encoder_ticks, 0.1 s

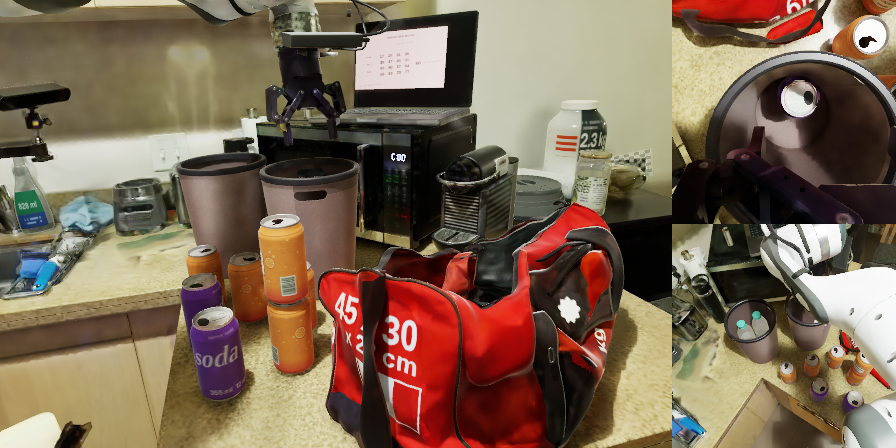R joints 6 21 14 -77 -14 92 -56, 623 152 306, -5 -19 -98, -98 22 1, 88. Camera 95 -487 438, 63 70 -33, 73 -68 -5
2122,2284,2208,1168,1889,3092,1415,88

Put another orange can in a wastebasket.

2094,2183,2193,1036,1930,3136,1501,88
